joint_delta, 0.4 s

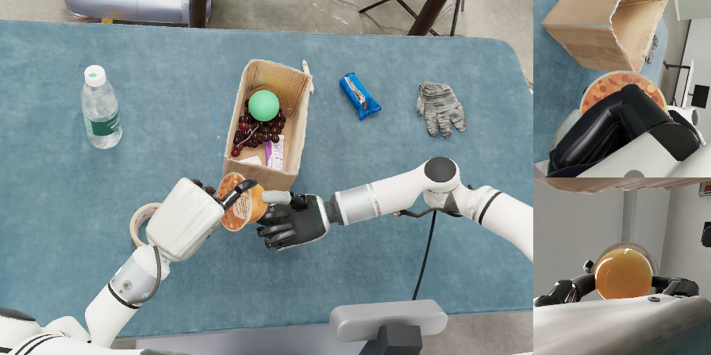R joints 42 -112 55 -58 132 55 -114, 298 98 188, 11 80 59, 4 59 -80, 59, tips -5 91 125, -20 137 149, -16 82 75, -38 83 72, -49 78 67. L joints -21 -104 -1 -58 120 104 7, 289 128 206, 39 -76 -52, 26 -46 85, 89, tips 10 71 136, 32 150 147, 25 75 72, 42 70 77, 58 68 66. Camera 9 204 880, 43 -17 -89, -7 -99 15

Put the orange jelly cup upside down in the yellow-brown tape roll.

R500502499498501500504526t499494506i500510500 L502500501500496498500454
